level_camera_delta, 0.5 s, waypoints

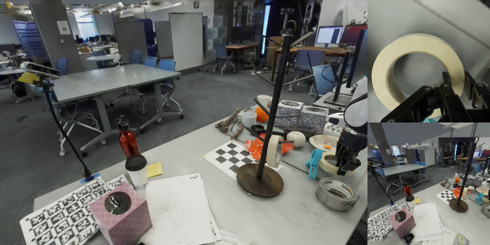R 551 491 512, 0 100 0, -38 0 -92, 22. Camera 542, -3 46 89, 100 6 0

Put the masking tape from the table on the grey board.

R501510499499500500479
